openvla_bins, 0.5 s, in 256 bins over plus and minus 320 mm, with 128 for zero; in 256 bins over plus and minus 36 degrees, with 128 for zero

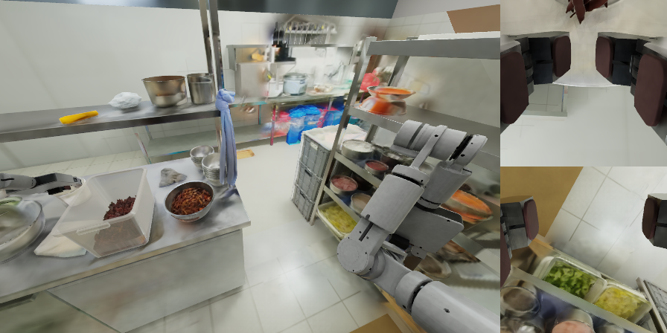R 457 330 605, 2 81 58, -75 -38 55, 101. L -966 106 930, -35 14 92, -88 27 -38, 34. Base. Camera 682, -1 -82 -58

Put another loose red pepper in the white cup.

128 128 128 128 128 128 255 130 127 126 128 129 128 31 128 128 128
